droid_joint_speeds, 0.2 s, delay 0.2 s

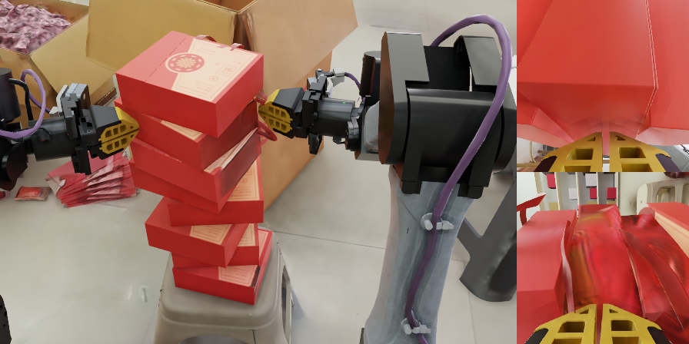R joints 2 110 56 36 -76 72, 402 -54 178, 18 98 -7, -2 -7 -100, 0. L joints 11 83 26 39 69 -74, 323 138 181, 52 -85 -11, 7 -8 99, 0. Camera -218 -122 618, 73 9 -68, 13 -99 1

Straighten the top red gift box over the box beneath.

[-0.05, 0.10, 0.64, -0.51, 0.16, 0.03, 1.00, -0.01, -0.67, 0.06, -0.68, -0.03, -0.02, 1.00]
